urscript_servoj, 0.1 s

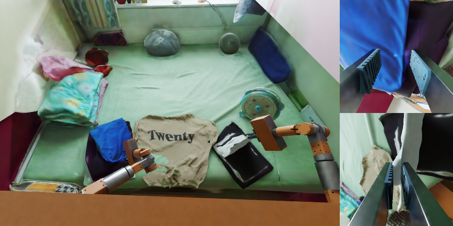R joints 114 -61 -95 -77 44 77 56, 505 -410 248, 40 25 -88, -75 -46 -47, 9. L joints -96 -101 136 -59 37 86 6, 431 273 103, 27 53 -81, -80 -34 -49, 38. Torso joints 134. Base. Camera 61 0 1009, 61 2 -79, 3 -100 -1
servoj([1.9853, -1.0713, -1.6523, -1.3525, 0.7702, 1.3484, 0.9816]) # right
rq_move(229) # right
servoj([-1.6774, -1.7585, 2.3670, -1.0233, 0.6471, 1.5004, 0.1051]) # left
rq_move(145) # left
set_torso([0.134])
set_base([0.000, 0.000, 0.0000])

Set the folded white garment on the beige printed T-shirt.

servoj([1.9737, -1.0710, -1.6496, -1.3578, 0.7705, 1.3379, 0.9823]) # right
rq_move(255) # right
servoj([-1.6803, -1.7576, 2.3652, -1.0119, 0.6459, 1.4910, 0.1016]) # left
set_base([0.000, 0.000, -0.0001])
